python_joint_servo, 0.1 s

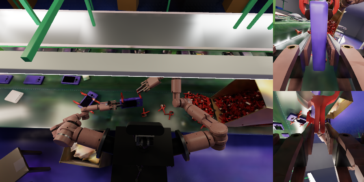R joints -30 106 115 -66 37 121 108, 375 26 332, -27 74 -61, -96 -29 7, 18. L joints -75 -60 121 -94 31 -48 -64, 329 176 165, 17 -99 0, -93 -16 32, 22. Camera -129 31 1253, 48 1 -88, 3 -100 0
right.servo_j([-0.531, 1.844, 2.014, -1.147, 0.642, 2.105, 1.881])
right.gripper.move(0.018)
left.servo_j([-1.308, -1.046, 2.115, -1.633, 0.544, -0.835, -1.114])
left.gripper.move(0.022)

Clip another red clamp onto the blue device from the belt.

right.servo_j([-0.647, 1.889, 2.193, -1.071, 0.739, 1.986, 1.916])
right.gripper.move(0.000)
left.gripper.move(0.000)
